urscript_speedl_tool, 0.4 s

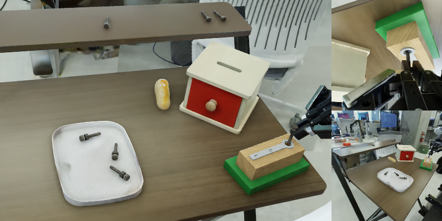R 353 597 715, -64 77 -2, 3 0 -100, 13. Camera 690, 9 63 77, 99 -15 0

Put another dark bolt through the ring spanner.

speedl(in_tool([0.005, -0.001, 0.005, 0.00, 0.00, 0.00]), a=5)
rq_move(255)
